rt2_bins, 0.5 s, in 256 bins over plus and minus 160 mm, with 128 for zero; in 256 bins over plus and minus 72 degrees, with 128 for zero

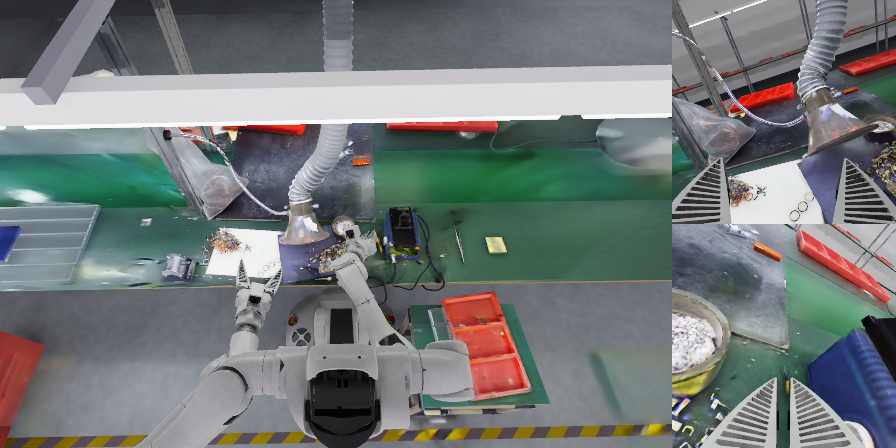R 601 -125 27, 73 -34 -59, -4 -88 47, 11. L 368 263 229, 94 1 -34, -10 -95 -30, 119. Camera -120 -1 1306, 52 1 -86, 0 -100 -2

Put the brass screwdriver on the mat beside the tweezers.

0 101 122 140 135 122 130 207 128 128 128 128 128 128 2
